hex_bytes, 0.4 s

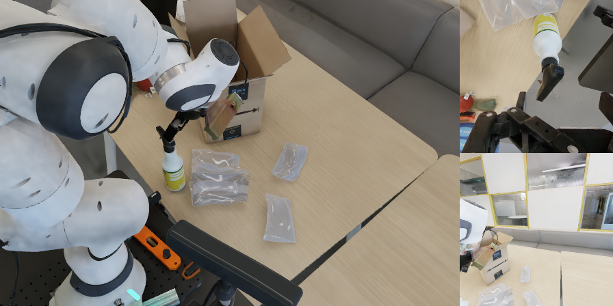R -142 794 713, -39 90 20, -46 0 -89, 88. Camera 1098, 0 78 62, 100 -1 0

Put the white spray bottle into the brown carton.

7F57E6A278027FD80101C
